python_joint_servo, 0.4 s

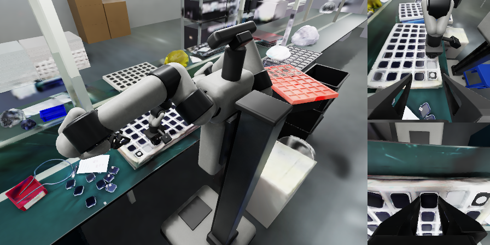R joints -46 15 -80 -95 -50 -14 -75, 310 98 56, 1 0 -100, -3 100 0, 37. L joints -37 86 -62 -98 39 -31 -62, 332 250 186, 0 -83 -56, -100 0 1, 67. Camera -308 476 791, 56 -52 -64, -68 -73 0
right.servo_j([-0.804, 0.260, -1.403, -1.665, -0.865, -0.238, -1.312])
right.gripper.move(0.037)
left.servo_j([-0.654, 1.497, -1.082, -1.713, 0.685, -0.546, -1.090])
left.gripper.move(0.067)

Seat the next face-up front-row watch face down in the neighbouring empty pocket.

right.servo_j([-0.833, 0.386, -1.360, -1.804, -0.827, -0.259, -1.198])
right.gripper.move(0.000)
left.servo_j([-0.625, 1.491, -1.076, -1.689, 0.760, -0.609, -1.125])
left.gripper.move(0.068)
